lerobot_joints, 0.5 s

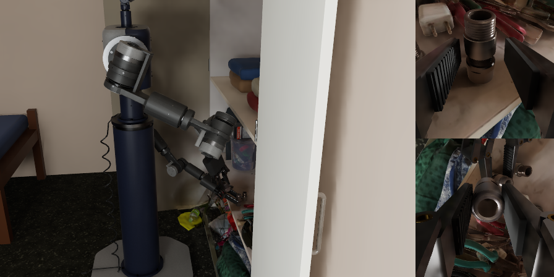R joints 156 -71 -23 102 -150 53 -18, 398 -106 138, 38 30 -88, 71 51 48, 25. L joints 76 110 95 21 -140 -28 -9, 469 -63 31, 74 -57 -36, -61 -79 1, 38. Camera 80 -1768 977, 13 93 -34, 99 -14 0
{"right_j1.pos": 156.1, "right_j2.pos": -70.6, "right_j3.pos": -22.6, "right_j4.pos": 101.7, "right_j5.pos": -150.2, "right_j6.pos": 53.4, "right_j7.pos": -18.0, "right_grip.pos": 34, "left_j1.pos": 75.9, "left_j2.pos": 109.6, "left_j3.pos": 95.1, "left_j4.pos": 21.3, "left_j5.pos": -140.1, "left_j6.pos": -27.7, "left_j7.pos": -9.4, "left_grip.pos": 51}

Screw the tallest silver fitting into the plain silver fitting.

{"right_j1.pos": 155.8, "right_j2.pos": -70.5, "right_j3.pos": -22.8, "right_j4.pos": 101.4, "right_j5.pos": -150.0, "right_j6.pos": 53.8, "right_j7.pos": -17.8, "right_grip.pos": 9, "left_j1.pos": 74.3, "left_j2.pos": 109.0, "left_j3.pos": 97.7, "left_j4.pos": 17.9, "left_j5.pos": -145.6, "left_j6.pos": -30.9, "left_j7.pos": -6.3, "left_grip.pos": 53}
